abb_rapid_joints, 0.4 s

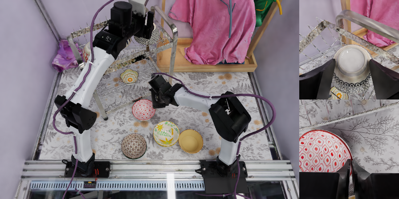R joints 44 107 71 -23 3 32, 303 1 63, 42 32 -85, 25 -94 -23, 3. L joints -28 113 130 -33 1 0, 490 39 411, 85 -46 -25, -48 -87 -2, 62. Camera -181 12 965, 50 1 -87, 0 -100 -1
T_ROB_R: MoveAbsJ [43.8,106.7,70.8,-23.1,3.2,32.2], vmax, fine, tool0;
T_ROB_R: g_MoveTo 3.4;
T_ROB_L: MoveAbsJ [-27.5,112.5,130.5,-33.5,1.2,0.0], vmax, fine, tool0;
T_ROB_L: g_MoveTo 61.8;

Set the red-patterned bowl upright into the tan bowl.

T_ROB_R: g_MoveTo 0.0;
T_ROB_L: MoveAbsJ [-27.5,113.5,134.9,-35.9,0.7,0.0], vmax, fine, tool0;
T_ROB_L: g_MoveTo 64.5;
